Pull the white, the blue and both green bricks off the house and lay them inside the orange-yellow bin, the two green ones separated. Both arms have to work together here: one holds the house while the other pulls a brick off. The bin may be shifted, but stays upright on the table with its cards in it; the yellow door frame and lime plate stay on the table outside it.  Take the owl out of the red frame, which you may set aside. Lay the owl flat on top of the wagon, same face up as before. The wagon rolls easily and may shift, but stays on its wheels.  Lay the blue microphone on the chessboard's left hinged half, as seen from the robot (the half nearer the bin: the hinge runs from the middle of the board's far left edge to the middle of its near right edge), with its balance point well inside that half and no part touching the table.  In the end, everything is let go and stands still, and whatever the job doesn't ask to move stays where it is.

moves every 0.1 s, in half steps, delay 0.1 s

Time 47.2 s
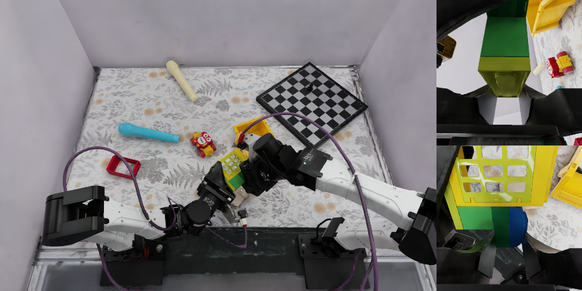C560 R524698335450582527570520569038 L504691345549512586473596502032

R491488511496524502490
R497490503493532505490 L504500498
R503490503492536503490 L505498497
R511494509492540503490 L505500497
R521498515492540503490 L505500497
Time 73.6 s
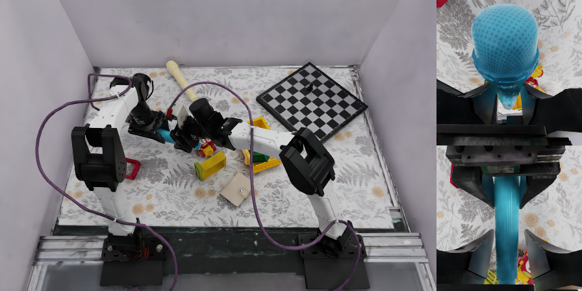C560 R464706378419553525528498596042 L453711380512599501529496596038

R499504502500498500466
R500504500500498500466
R500504500500498500466
L501500496
L501500496
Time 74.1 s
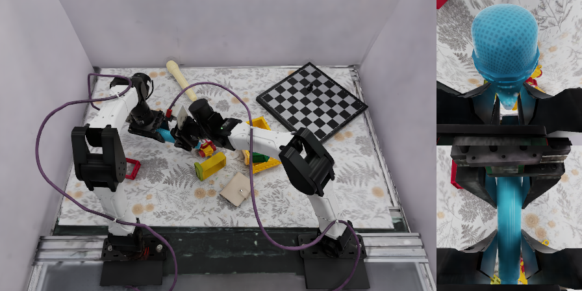C560 R463706378419553525528498596035 L452711380512599501529495596038

L501500496
L501500496
L501500496497500500530
L501500496497500500530
L501500496497500500529
R500494500
R499482502
R499480502 L500502503
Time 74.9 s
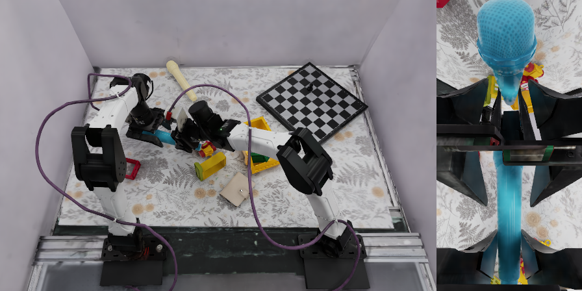C560 R464709378419554524527498596035 L452711380512599500529497596067

R499480502
R499482502
R499482502
R499482502 L488468495497498500500
R499482502 L475434486
R497482503 L469410466492498501500
R497482503 L468406436487500500500
R529460522505506507490 L465422402490502499500
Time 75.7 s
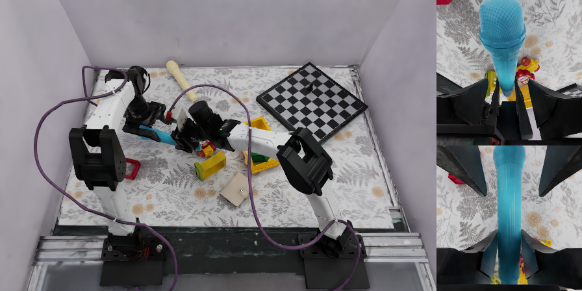C560 R464709377419554523526498596035 L451703380512599500528497596067

R559440542508512509490 L464432382500504500500
R603442546506514508490 L476442387506504500500
R637458549503518503490 L488456403506506500500
R658482543500518497490 L497478442503506500500
R660502534498516493490 L499500467
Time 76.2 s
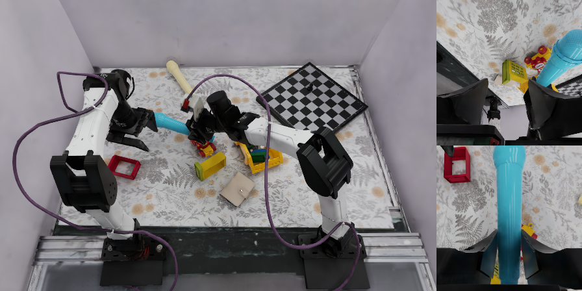C560 R479700383420551531535498594035 L446691364512599501528495596067

R658510530498516493490 L498506480
R660512532500516494490 L497504485
R659510536501516496490 L497504485
R656510539503516497490 L497504485
R652512541503518497490 L498502487
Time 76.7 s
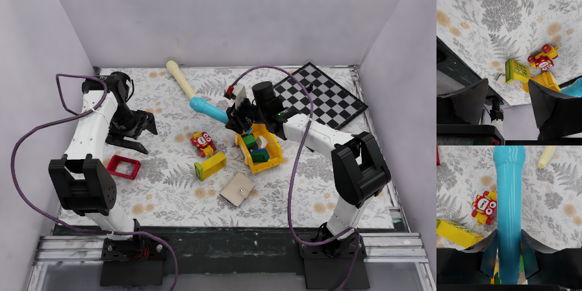C560 R511697393426552543550499587035 L446692362512599500529497596067

R651516539503518497490 L498496493
R649538538498516499490 L500494497
R650558537494516498490
R651556542498514499490
R647544550504514498490
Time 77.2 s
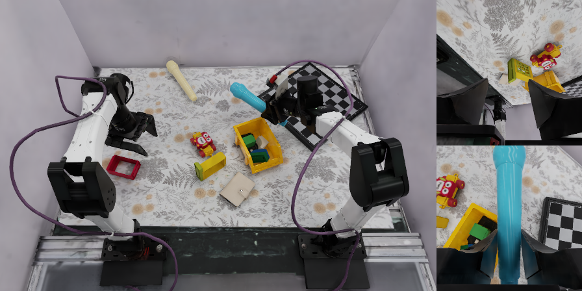C560 R543697403435551557565498576035 L446691361512599500530496595067

R646544551506512500490
R644554553504510498490
R641566547501510498490
R637564546500508500490
R597560531497506500490
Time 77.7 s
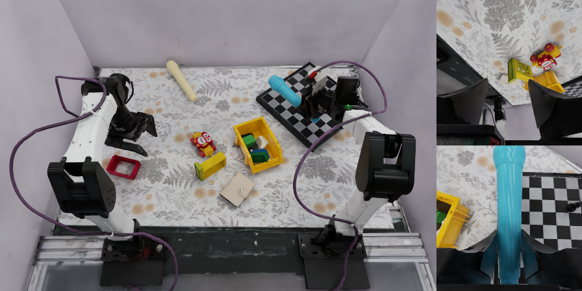C560 R575703412445550567576498564035 L446691360512599500530496595067

R562560519494502500490
R522550505
R497538503497492500490
R496528505500492500490
R496524505500494500490
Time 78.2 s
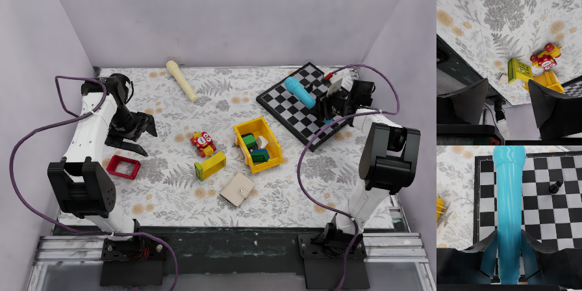C560 R587708415449551569580500560035 L446691360512599500530496595067

R497524503500494500490
R497526503500494500490
R497524503
R499518502
R500508500
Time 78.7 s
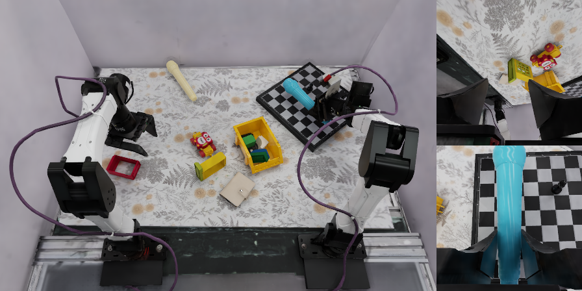C560 R586711415447551568579500562035 L446691360512599500530496595067

hold
hold
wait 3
R490528494497498497490
R481558489494496495490
R482576487492496493490
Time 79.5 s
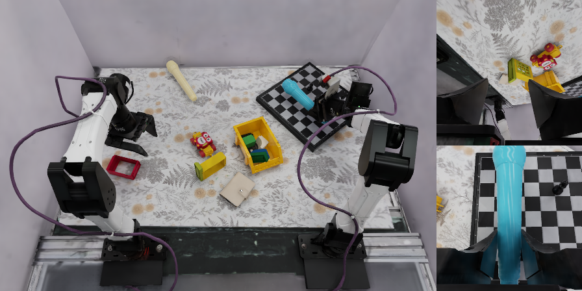C560 R586711416446551568578499563035 L446691360512599500530496595067

R483592483488496492490
R495570490490500494490
R508540499494504495490
R511518502498504496490
R510512501498504496490
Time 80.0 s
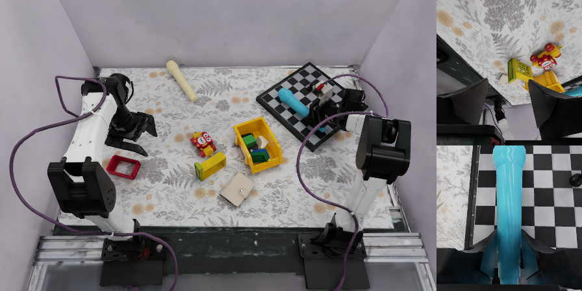C560 R584722415445554564576501565035 L446691360512599500530496595067

R508512499498504496490
R506512500498504496490
R507512498498504496530
R507514498497504497530
R508514497495504496528
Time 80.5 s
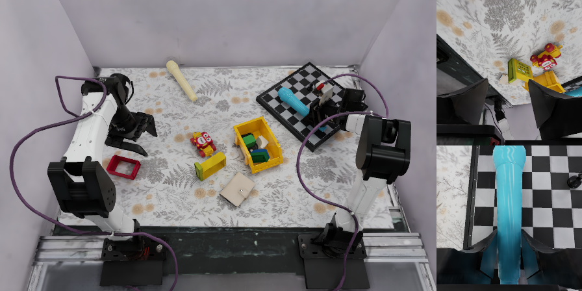C560 R584721415445553565576499565048 L446691360512599500530496595067

R505516494494504498500
R504516493494504498500
R504514493496502499500
R501512493
R499510492
